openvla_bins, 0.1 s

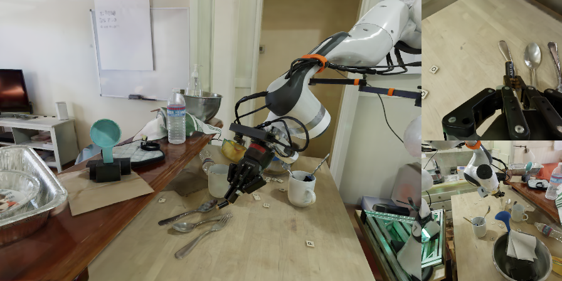R 54 151 643, -58 79 -19, -55 -20 81, 13. Camera 458, 3 -95 -32

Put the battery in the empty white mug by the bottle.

126 112 137 140 133 114 1
